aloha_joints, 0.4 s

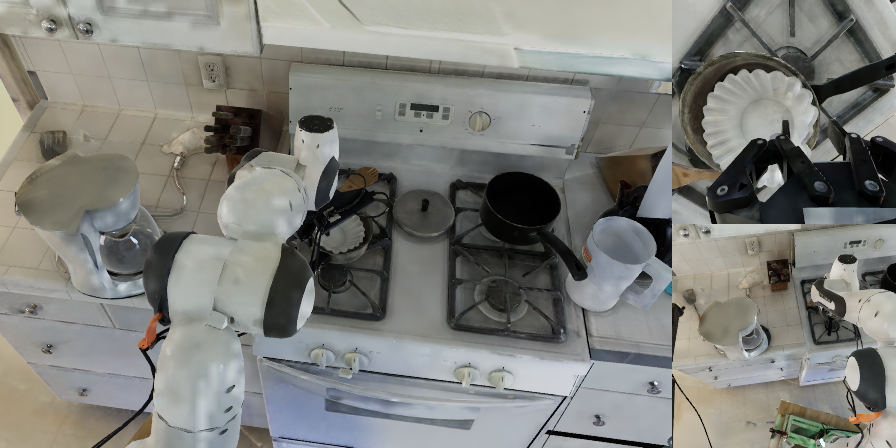R joints 11 24 5 -105 -3 129 -51, 611 176 95, -2 0 -100, -94 35 2, 48. Camera -83 -271 1201, 53 30 -79, 51 -86 1
[0.199, 0.422, 0.085, -1.836, -0.054, 2.246, -0.886, 0.55]

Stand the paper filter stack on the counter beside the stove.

[0.203, 0.422, 0.082, -1.843, -0.059, 2.273, -0.873, 0.05]
